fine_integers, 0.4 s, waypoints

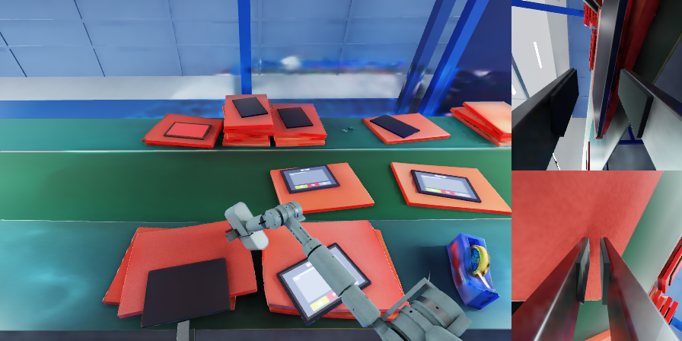R 655 92 66, 44 44 -78, 56 55 62, 10. L 337 185 73, 98 19 -9, -7 -13 -99, 42. Base. Camera 117 0 807, 77 0 -64, -1 -100 -1
65501,9152,6555,10578,25372,8900,1013,33710,18478,7302,-14421,10578,-11085,4173,0,0,0

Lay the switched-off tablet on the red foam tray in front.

65584,8752,6344,10652,25394,8732,952,33730,18679,6815,-13801,10762,-11162,4046,-5,-2,-1
